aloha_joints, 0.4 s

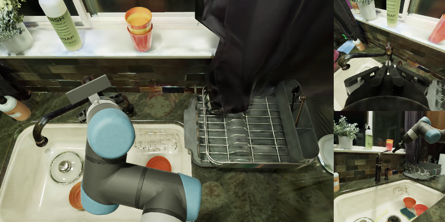R joints -192 -84 105 -147 -61 -34, 654 125 288, 60 37 -71, 53 -85 0, 1. Camera 358 -74 823, 45 1 -89, 1 -100 -1
[-3.344, -1.471, 1.835, -2.561, -1.063, -0.595, 0.01]

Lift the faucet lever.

[-3.300, -1.375, 1.768, -2.606, -1.089, -0.554, 0.00]
